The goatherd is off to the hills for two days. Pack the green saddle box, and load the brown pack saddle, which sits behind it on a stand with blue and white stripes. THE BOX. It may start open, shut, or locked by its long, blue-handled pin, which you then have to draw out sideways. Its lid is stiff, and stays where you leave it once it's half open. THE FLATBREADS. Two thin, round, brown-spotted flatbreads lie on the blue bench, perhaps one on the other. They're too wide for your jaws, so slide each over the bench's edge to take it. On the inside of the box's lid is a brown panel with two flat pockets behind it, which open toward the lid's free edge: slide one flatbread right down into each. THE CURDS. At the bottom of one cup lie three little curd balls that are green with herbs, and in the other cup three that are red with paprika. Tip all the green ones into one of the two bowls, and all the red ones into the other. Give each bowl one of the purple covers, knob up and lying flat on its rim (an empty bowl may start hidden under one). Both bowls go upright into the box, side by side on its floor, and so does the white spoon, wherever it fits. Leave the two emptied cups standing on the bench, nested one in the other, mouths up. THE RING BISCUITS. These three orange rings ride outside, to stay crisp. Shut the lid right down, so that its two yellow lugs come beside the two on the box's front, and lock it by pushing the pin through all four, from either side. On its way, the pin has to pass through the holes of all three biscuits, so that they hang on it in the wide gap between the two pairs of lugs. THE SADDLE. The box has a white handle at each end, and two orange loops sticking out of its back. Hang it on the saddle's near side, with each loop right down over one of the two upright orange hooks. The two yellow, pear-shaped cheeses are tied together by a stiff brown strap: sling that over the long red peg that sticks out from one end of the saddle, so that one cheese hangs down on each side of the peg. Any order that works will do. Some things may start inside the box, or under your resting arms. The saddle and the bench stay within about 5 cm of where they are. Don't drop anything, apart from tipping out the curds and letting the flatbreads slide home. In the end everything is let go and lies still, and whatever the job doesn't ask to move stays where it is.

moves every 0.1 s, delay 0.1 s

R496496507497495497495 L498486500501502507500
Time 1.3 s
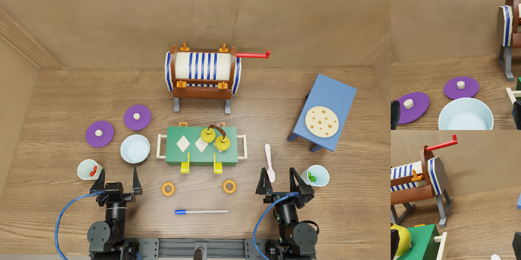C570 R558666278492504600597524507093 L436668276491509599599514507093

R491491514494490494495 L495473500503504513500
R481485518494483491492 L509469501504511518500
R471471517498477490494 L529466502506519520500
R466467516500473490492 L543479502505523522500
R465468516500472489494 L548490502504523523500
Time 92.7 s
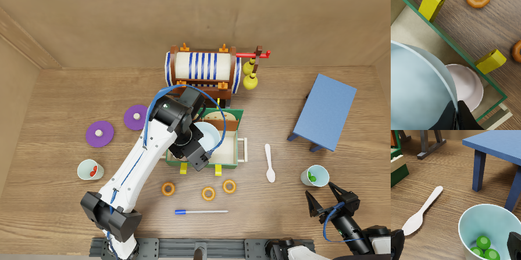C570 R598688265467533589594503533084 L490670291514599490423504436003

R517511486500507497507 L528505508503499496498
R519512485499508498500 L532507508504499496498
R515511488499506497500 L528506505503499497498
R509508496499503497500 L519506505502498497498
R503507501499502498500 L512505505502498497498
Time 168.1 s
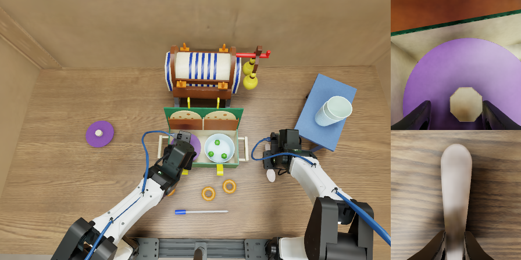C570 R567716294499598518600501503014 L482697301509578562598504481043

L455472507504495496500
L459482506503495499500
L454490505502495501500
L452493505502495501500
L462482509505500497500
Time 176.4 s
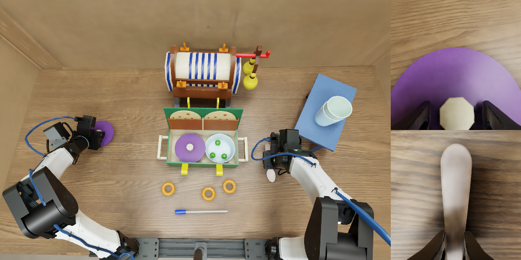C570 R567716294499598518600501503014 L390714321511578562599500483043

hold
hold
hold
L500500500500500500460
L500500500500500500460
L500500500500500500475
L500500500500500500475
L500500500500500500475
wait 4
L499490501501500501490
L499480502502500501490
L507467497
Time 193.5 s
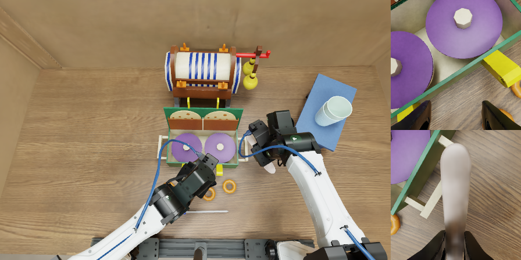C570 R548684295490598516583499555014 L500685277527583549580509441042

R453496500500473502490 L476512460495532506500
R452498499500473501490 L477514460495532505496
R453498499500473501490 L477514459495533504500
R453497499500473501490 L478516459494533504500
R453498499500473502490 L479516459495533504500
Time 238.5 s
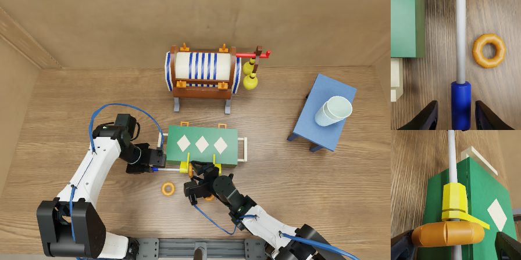C570 R491695280430545555504425566065 L455695280534592482494483402031

hold
R501501499
R501502499
R501502499
R501502499
R501502498
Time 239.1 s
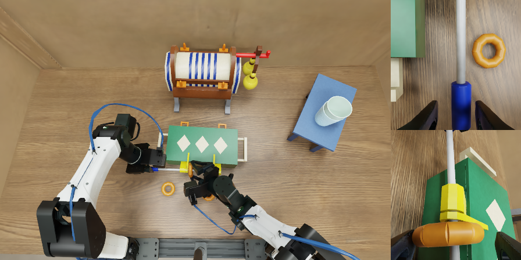C570 R491695280430545556504425565065 L455695280534592482494483402031

R502502498
R502502499
R501501499
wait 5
R501495492 L498503500
R503490483 L496505499500498500500
R499479474499500503500 L497507498
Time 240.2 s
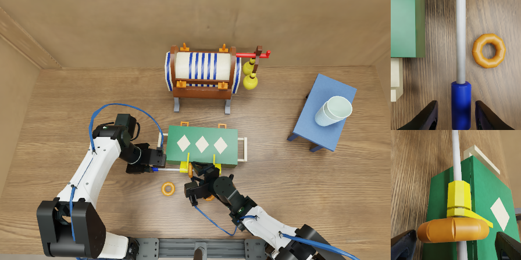C570 R492696278430547554502425567065 L455695280534592482494483402031

R495469472499501506500 L498509496
R495473480499503506500 L498509495499500500500
R492482486494508507500 L498508493
R490491489488512507500 L498507494
R488499489483515508500 L498507494
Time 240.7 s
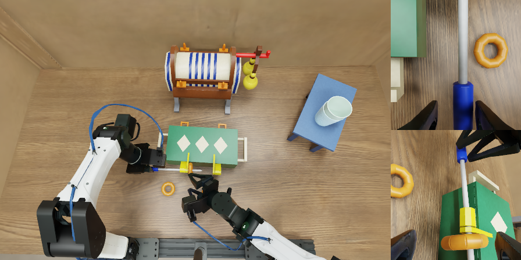C570 R490690266429547552504429570065 L455695280534592483494484401031

R485497493482518511500 L498507494
R483495495481519513500 L498507494
R483499494480520513500 L498505496
R484499494480520514500 L498503498
R484499494480520514500 L499502499
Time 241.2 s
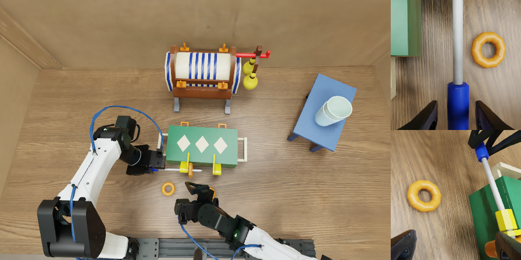C570 R485694259433555551521449583065 L454697279534592482494483402031

R486502495480520514500
R486504495480520514500
R487507497480520514505 L500500500500500500469
R486508498480519514505 L500500500500500500469
R486509500481518514500 L500500500500500500485
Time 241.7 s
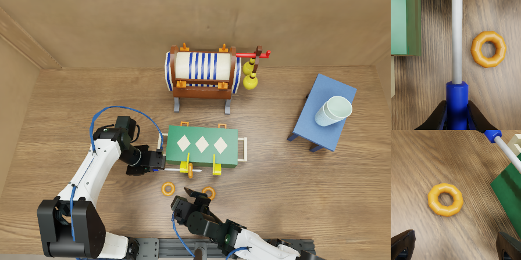C570 R482700255438561550544475586068 L454697279534592482494483402016

R485507500483516513500 L500500500500500500485
R486503501487512511500 L500500500500500500485
R485500504492509509500
R484497506496506507500
R484498507498504506500
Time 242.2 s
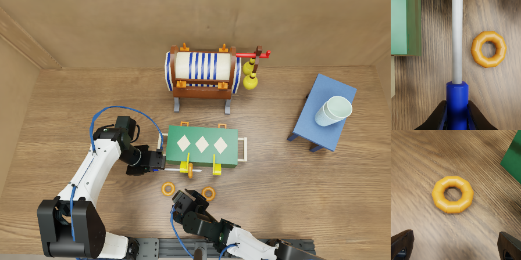C570 R480706255440563548559495580069 L454697279534592482494483402016

R485497507499503505500
R486498508499503504500
R486497508499503504500
R487497508499502504500
R489495507500502503500
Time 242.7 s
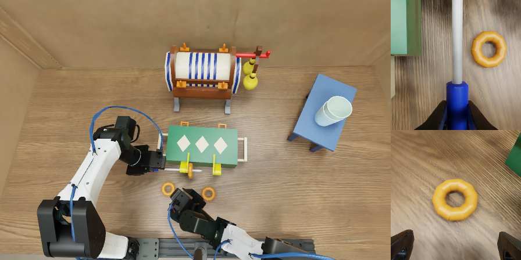C570 R477708256439563549562499579069 L454697279534592482494483402016

R490494506500501503500
R490493506500501503500
R491493505
R492493505
R492493505
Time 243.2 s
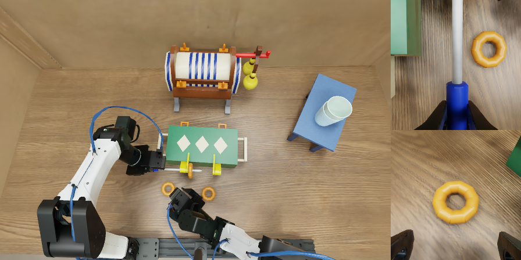C570 R476708256439563549562499578069 L454697279534592482494483402016

R494496504
R497498502
hold
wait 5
R493507506
R488512510
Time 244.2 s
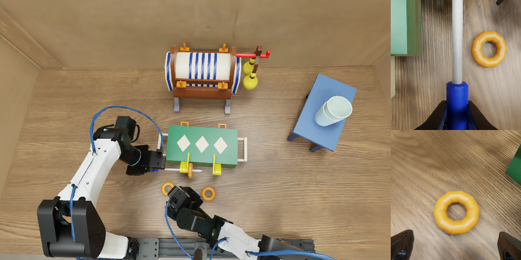C570 R474707257438561549563501578069 L454697279534592482494483402016

R486515512
R488513509
R489509507
R491507505
R492506505
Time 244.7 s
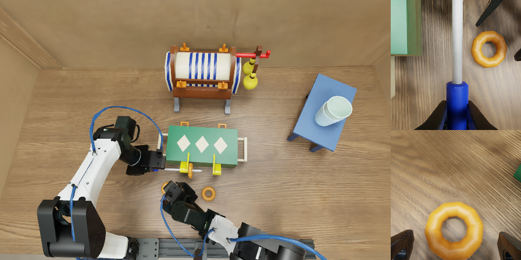C570 R469712262439562549564502577069 L454697279534592482494483402016

R493505504
R494505504
R494505504
R494505504
R496504502
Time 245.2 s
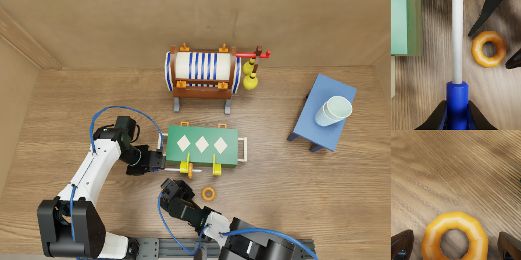C570 R467714264439562549564502577069 L454697279534592482494483402016

R498502501
hold
hold
R499500500502498500460
R499500500502498500460
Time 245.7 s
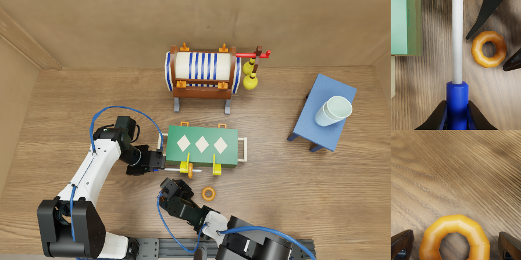C570 R466715264439562549564502577061 L454697279534592482494483402016

R501501500502499499460
R501502500501499499460
R501501499501500499460
hold
hold
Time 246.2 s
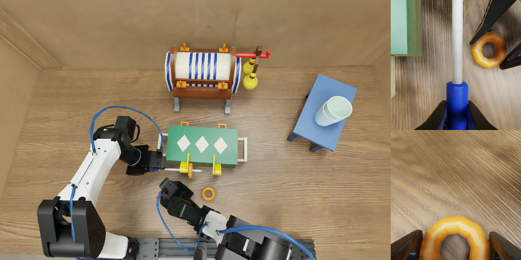C570 R465715264438561549563501578054 L454697279534592482494483402016

hold
hold
hold
R502501501
R502501501
R502501501
R502501501
R502501501
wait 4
R499491499500500501490
R498481500500500502490
R501469495500500503490
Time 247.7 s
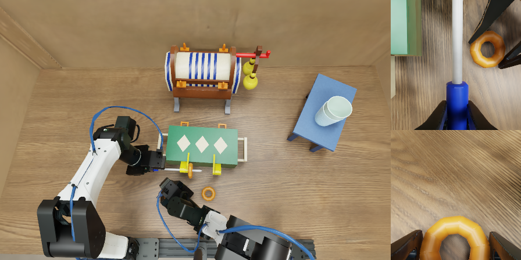C570 R466715265439561550563500577054 L454697279534592482494483402016

R503457490500500505490
R506455490498504511490
R509461491495507514490
R515473493491512516490
R517478493489514518490
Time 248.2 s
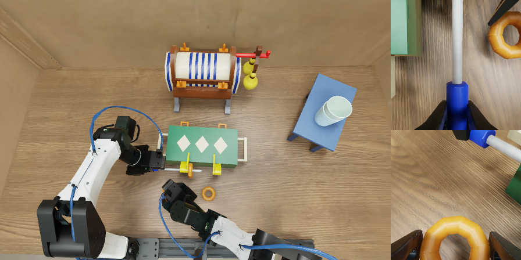C570 R470704262438560551566505575054 L454697279534592482494483402016

R515476496488516521490
R512473499488516523490
R511472500488517524490
R511473499488517524490
R512474500488517523490
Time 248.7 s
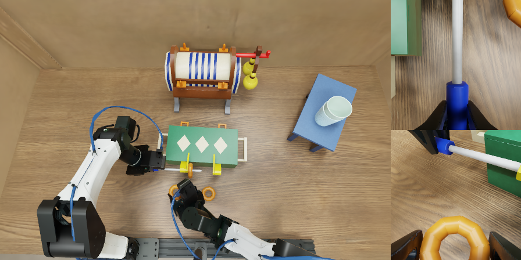C570 R477698261436553556575529559054 L454697279534592482494483402016

R512474500488517524490
R513474501488517524490
R513475500488517524490
R514477500488516524490
R515479500488517524490
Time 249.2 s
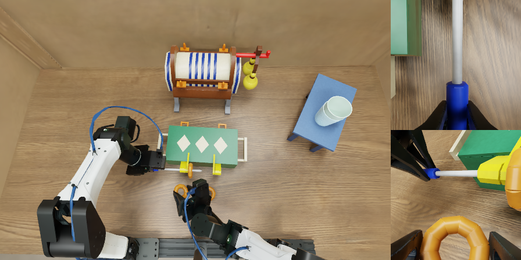C570 R482691261436544563575554538054 L454697279534592482494483402016

R516482502488517524490
R517484503489517524490
R517487504489517523490
R518489503488517523490
R518490503488517524490
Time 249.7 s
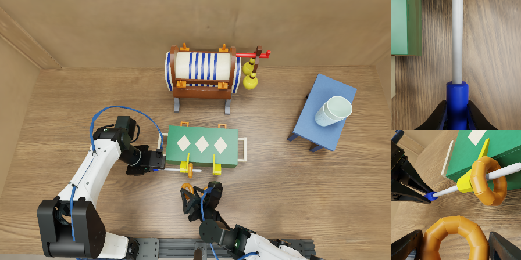C570 R489688262440538571565575515054 L454697279534592482494483402016

R519491504489517524490
R519494504489517524490
R520496504489517524490
R521497504489517524490
R522497505489518524490
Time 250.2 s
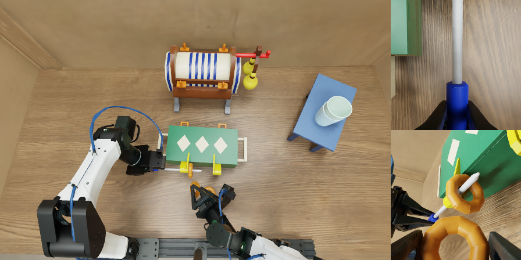C570 R496688264447533578545589492054 L454697279534592482494483402016

R522497506490517523490
R520496507491516522490
R517496507493513518490
R510495509496509514490
R506495511498506510490
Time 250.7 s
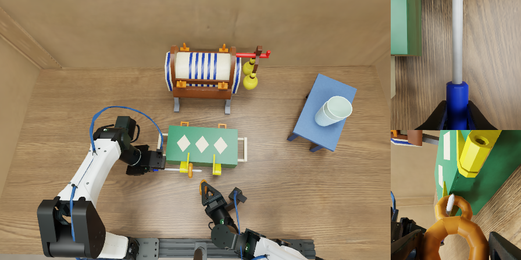C570 R503689266455532583522594476054 L454697279534592482494483402016

R503498511498504507490
R501502509498502504490
R498501508498501504490
R497500507498500504490
R495498506499499505490
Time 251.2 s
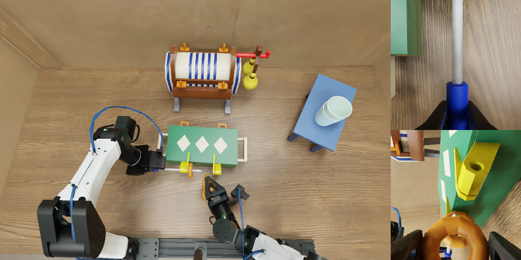C570 R506690270460531586516595474054 L454697279534592482494483402016

R494496504499498505490
R494497501499498503490
R494496500499498503490
R495495500499498503490
R495495500500498503490
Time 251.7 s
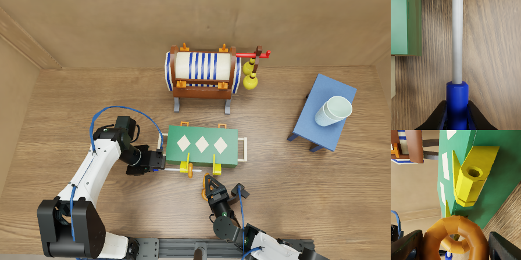C570 R506690271459531586515595473054 L454697279534592482494483402016

R495494501500499504490
R495494501500499504490
R497494501
R497495501
R498496501
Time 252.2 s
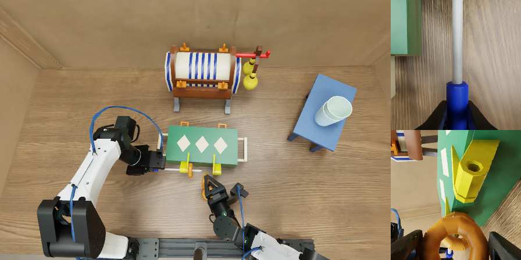C570 R505690271457531585513595472054 L454697279534592482494483402016

R499498501
hold
hold
R500500508
R500501514501501500490
R499504513
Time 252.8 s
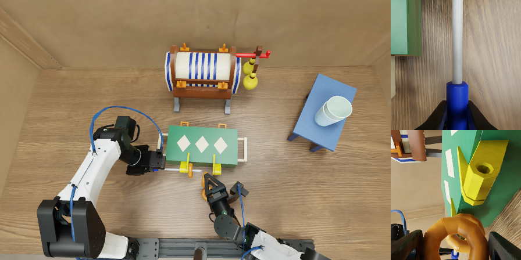C570 R505688273457528586509596473054 L454697279534592482494483402016

R499510509500499496490
R500510508500498495490
R500509508500498495490
R499508507500498495490
R499508505500498495490
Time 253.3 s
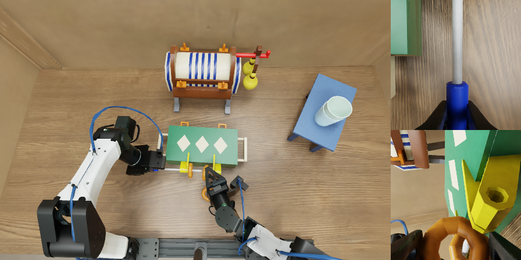C570 R505689278459528587507596473054 L454697279534592482494483402016

R500509504500498495490
R501511504500498495490
R502510503500498495490
R502509501500499495490
R501507500500499496490
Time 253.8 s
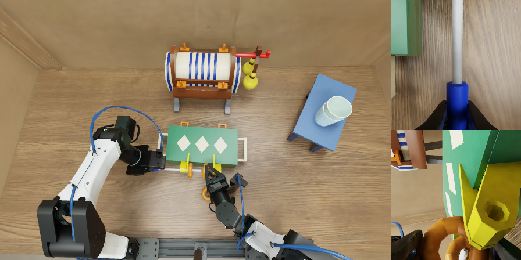C570 R505690280458528586508596473054 L454697279534592482494483402016

R501507499500499496490
R501507499500499496490
R501507499500499496490
R501506499499499496490
R502504499
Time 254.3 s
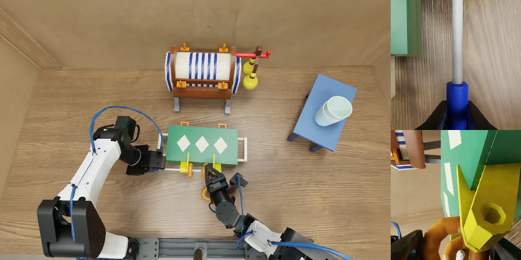C570 R505691280458529586510596473054 L454697279534592482494483402016

R501502499
hold
hold
R494499498
R488499497500499501490
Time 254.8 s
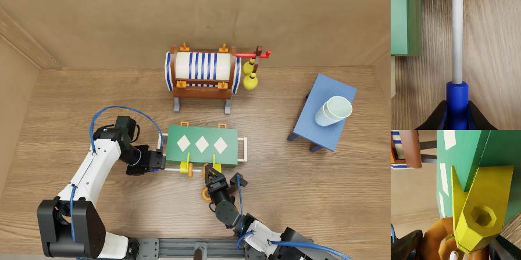C570 R505692280458531585513595472054 L454697279534592482494483402015

R489498498
R489500499
R490502500
R491501501
R493502501
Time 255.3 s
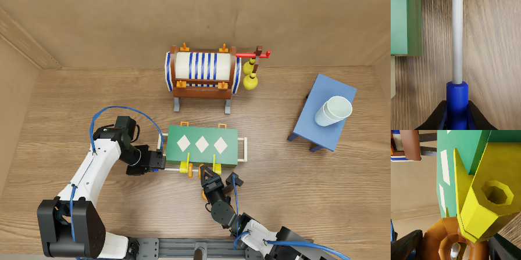C570 R501692279456530584514595473054 L454697279534592482494483402015

R493502501
R492501500
R492501501500503502490
R493503502500503502490
R495504502500503501490
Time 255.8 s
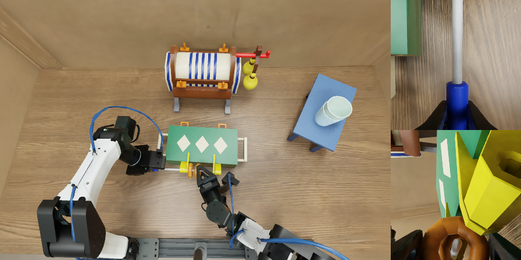C570 R498693280456530584514595473054 L454697279534592482494483402015

R497502501500503501490
R498500501500503502490
R499500501500503502490
R499500500500503502490
R499500500500503502514
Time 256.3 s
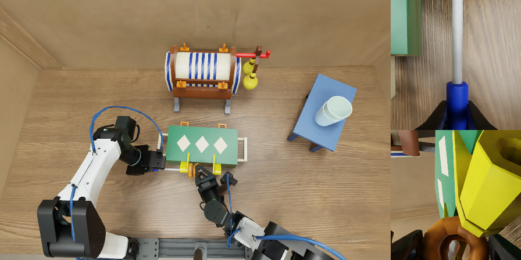C570 R497693280456530585514595474054 L454697279534592482494483402015

R500500500500502501511
R501500501500502501509
hold
hold
hold
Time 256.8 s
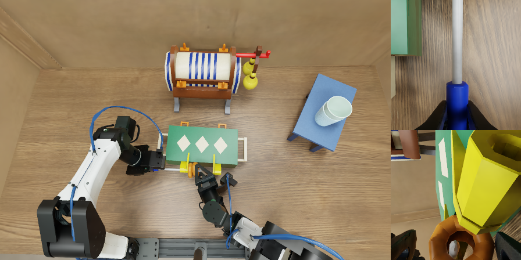C570 R497693280458529586512596473065 L454697279534592482494483402015

hold
hold
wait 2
R500498491499499500500
R501495483
R503488472499499500500
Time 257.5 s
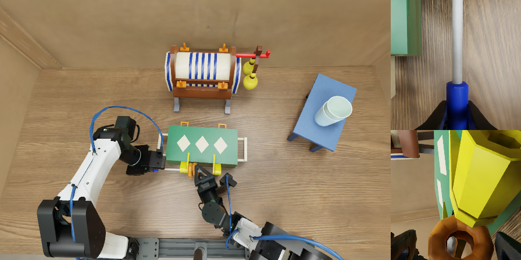C570 R496694279458530585513595473065 L454697279534592482494483402015

R506483465499500501500
R509487474
R515490486498503498500
R521496492496503491500
R525496498495501487500
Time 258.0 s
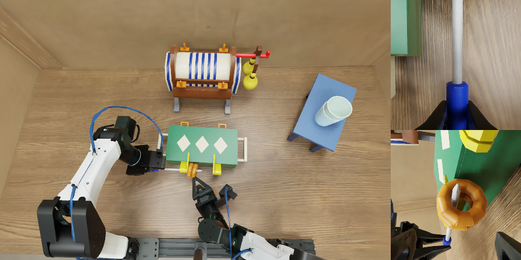C570 R497690268457536583520593470065 L454697279534592482494483402015

R524495503494501486500
R521497504493499485500
R518499503492496484500
R514503500491494483500
R510506497490493482500
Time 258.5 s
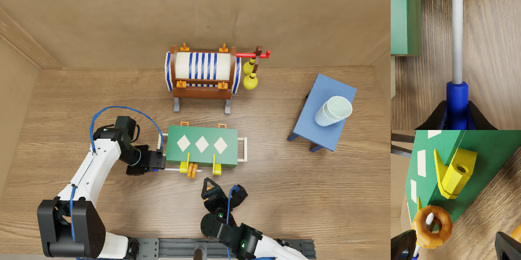C570 R508692267471555578543580459065 L454697279534592482494483402015

R504507493489492481500
R501506490489492481500
R498506491489493480500
R497507491489494480500
R491507490489494481500
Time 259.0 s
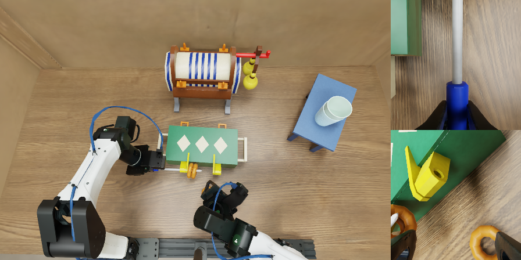C570 R511696265487574566567556451065 L454697279534592482494483402015

R489507488489494481500
R486507485489494481505
R486507483489496482505
R489505488492498489500
R491505489493499491500
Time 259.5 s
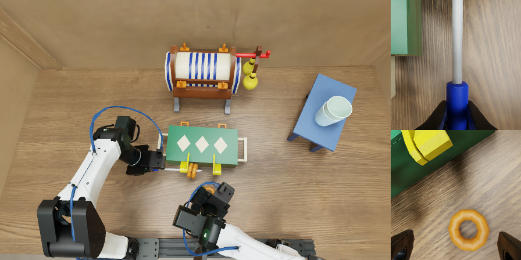C570 R507698260507584555584525451069 L454697279534592482494483402015

R494504488493499490500
R494505488493499490500
R495504490494500492500
R498506493495501494500
R500508495496501495500
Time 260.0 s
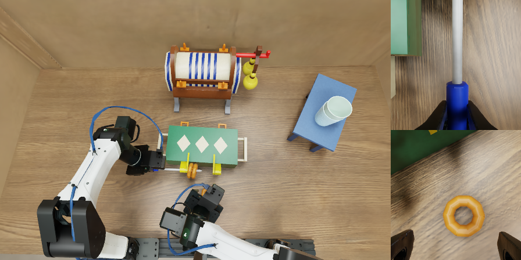C570 R503700257518585549587510452069 L454697279534592482494483402015

R502510495496501494500
R503510495495500493500
R502507496496500495500
R502504497497500497500
R503502497
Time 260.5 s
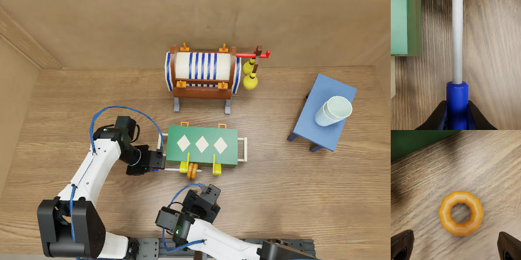C570 R503703256523585546588502452069 L454697279534592482494483402015

R503501497
R503501497
R504501497
R502501498
R502501498
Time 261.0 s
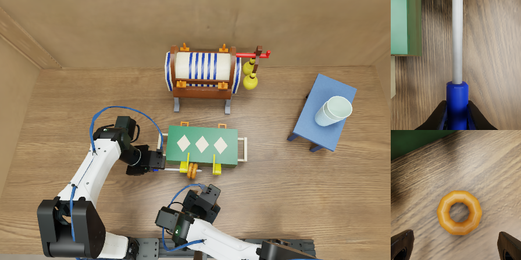C570 R503703256524586546588501452069 L454697279534592482494483402015

hold
hold
hold
hold
R506510505500501499500
R510517508
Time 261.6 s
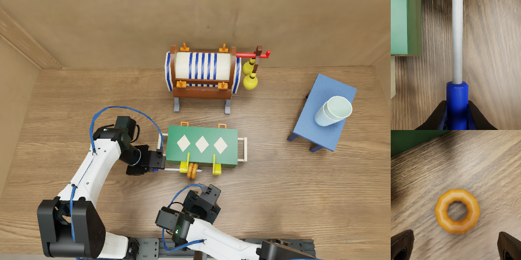C570 R503703255524586545588500452069 L454697279534592482494483402015

R515522509499501497500
R521521509499501495500
R518518508499501495500
R513515507500500497500
R508513506
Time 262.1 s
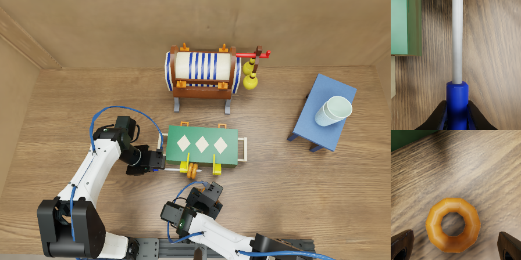C570 R506710258525586544587500451069 L454697279534592482494483402015

R507512506
R507511506500500499500
R507511506
R508511506
R508509504
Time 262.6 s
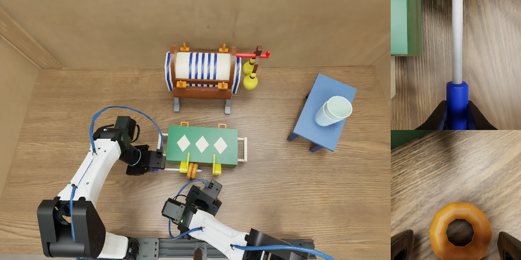C570 R505713260524587544587501451069 L454697279534592482494483402015

R509507502
R509505501
R509504501
R508504501
R508504502
R506503502
